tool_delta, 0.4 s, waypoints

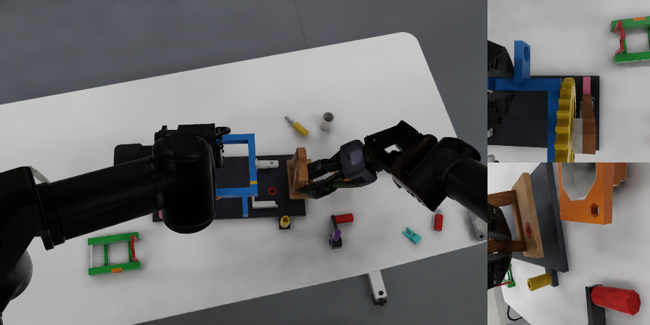R 121 1023 347, -79 60 -15, 5 -17 -98, 14. L -83 947 307, 0 100 0, -4 0 100, 14. Camera 1099, 0 93 37, 100 0 0

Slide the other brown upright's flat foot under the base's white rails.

R502498519500500501486 L500500500500500500486
